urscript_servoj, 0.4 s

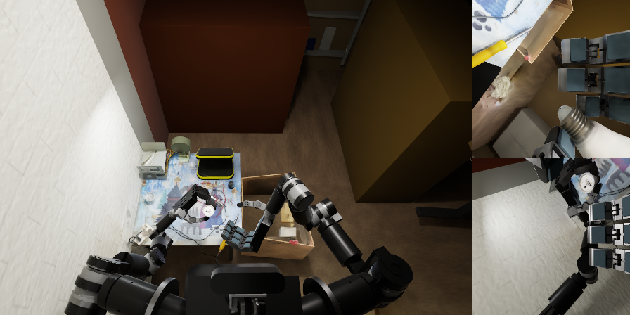R joints 163 -91 -115 -93 -85 -140 50, 305 11 509, 51 86 2, 78 -47 41, 65, tips -112 -57 136, -125 -132 139, -100 -150 137, -75 -168 129. L joints -99 -87 -146 30 -98 -106 -79, 392 124 271, -43 -73 -54, 87 -50 -1, 10, tips -113 72 126, -102 103 120, -63 101 116, -42 121 110. Camera -116 42 1588, 53 -3 -84, -1 -100 3
servoj([2.8377, -1.5866, -2.0110, -1.6264, -1.4893, -2.4363, 0.8676]) # right
rq_move(109) # right
set_thumb([-0.112, -0.057, 0.136]) # right
set_index([-0.125, -0.132, 0.139]) # right
set_middle([-0.100, -0.150, 0.137]) # right
set_ring([-0.075, -0.168, 0.129]) # right
servoj([-1.7294, -1.5115, -2.5517, 0.5195, -1.7112, -1.8479, -1.3702]) # left
rq_move(233) # left
set_thumb([-0.113, 0.072, 0.126]) # left
set_index([-0.102, 0.103, 0.120]) # left
set_middle([-0.063, 0.101, 0.116]) # left
set_ring([-0.042, 0.121, 0.110]) # left

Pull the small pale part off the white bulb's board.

servoj([2.8607, -1.5585, -2.0536, -1.6311, -1.4478, -2.3913, 0.8794]) # right
rq_move(111) # right
servoj([-1.6484, -1.5155, -2.6180, 0.4792, -1.7681, -1.7271, -1.0396]) # left
rq_move(235) # left
